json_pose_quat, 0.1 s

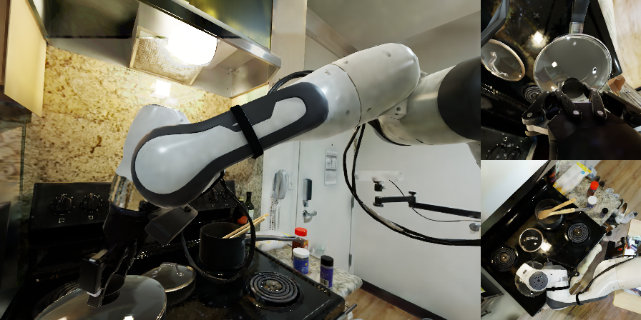R 718 288 130, 25 8 -96, -38 92 -2, 53. Camera 351 498 373, 46 -89 1, -89 -45 5
{"arm": {"position": [0.718, 0.288, 0.130], "rotation": [0.134, -0.195, 0.971, 0.017], "gripper": 0.053}}

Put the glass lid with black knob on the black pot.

{"arm": {"position": [0.714, 0.288, 0.129], "rotation": [0.131, -0.196, 0.972, 0.017], "gripper": 0.013}}
